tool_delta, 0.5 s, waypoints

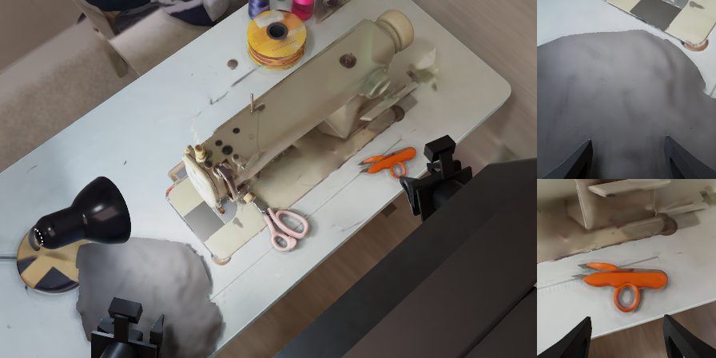R 270 908 364, -32 67 67, 91 1 41, 55. L -209 932 115, 16 67 72, 98 0 -22, 55. Camera 982, 0 93 37, 100 0 0

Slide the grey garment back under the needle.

R501500500500500500501 L475499519500501500501
